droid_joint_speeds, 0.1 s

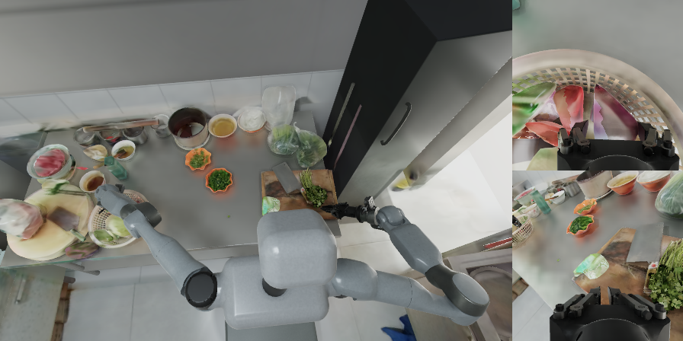R joints 22 -19 -80 113 75 -18 -43, 350 -292 210, 42 71 -57, 62 -68 -39, 14. L joints 156 47 -19 -23 -125 20 57, 489 675 51, 13 -5 -99, -21 -98 2, 71. Camera -88 39 1430, 48 -2 -87, -9 -100 -2

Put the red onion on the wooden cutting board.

[0.00, 0.00, 0.00, 0.00, 0.00, 0.00, 0.00, 0.84, 0.00, 0.01, 0.00, -0.01, 0.00, -0.01, 0.00, 0.39]
